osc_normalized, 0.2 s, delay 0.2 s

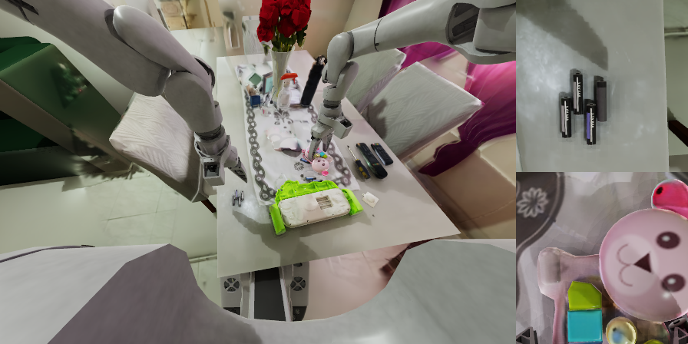R 487 -266 34, -14 -10 -99, -52 85 -1, 85. L 297 134 122, 0 1 -100, -8 100 1, 118. Base. Head 0 58. Camera 47 24 588, 52 0 -85, -1 -100 -1

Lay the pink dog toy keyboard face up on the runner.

[0.000, 0.002, -0.001, 0.000, 0.000, 0.000, -0.35, 0.000, 0.000, 0.000, 0.000, 0.000, 0.000, -1.00, 0.000, 0.000, 0.000, 0.000, 0.000]
